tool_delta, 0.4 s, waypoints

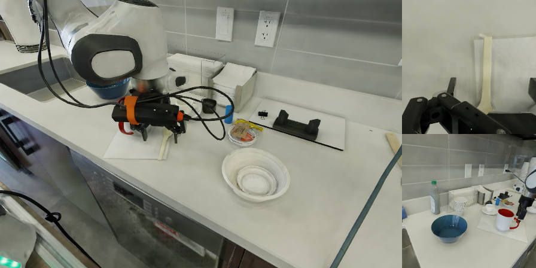R -113 379 444, 0 100 9, -100 -1 8, 87. Camera 411, 1 62 78, 100 -1 0

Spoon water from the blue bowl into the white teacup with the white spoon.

R497495501501499499500
